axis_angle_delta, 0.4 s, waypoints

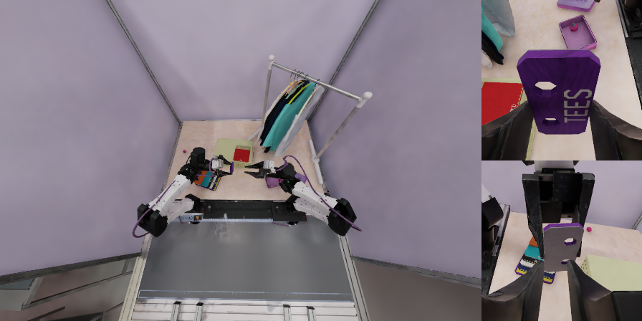R 147 -25 278, 8 98 19, 96 -13 23, 25. L 178 70 226, 4 -97 -22, -98 1 -20, 54. Camera -164 -15 962, 47 3 -88, 1 -100 -3

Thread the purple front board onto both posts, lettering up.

right position: -1.6 -5.9 -3.6; rotation: -0.12 0.84 -0.52 28.6; gripper: 2.4
left position: -0.4 7.4 -5.5; rotation: 0.48 0.66 0.58 38.4; gripper: 4.0
